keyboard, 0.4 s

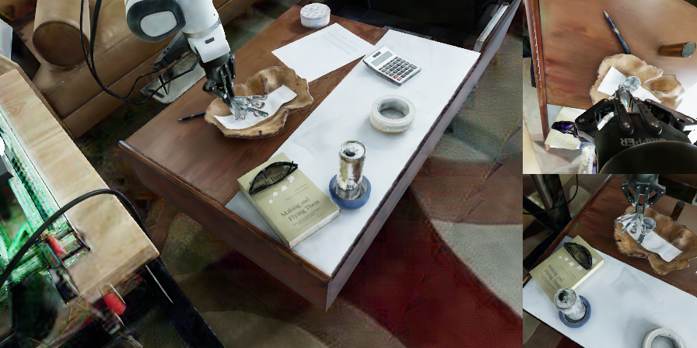R -156 611 748, 11 99 3, 40 -7 92, 20. Camera 721, -9 78 61, 99 11 0

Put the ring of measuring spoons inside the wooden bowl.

> d42 f24 w49 k3 q9 l2 x16
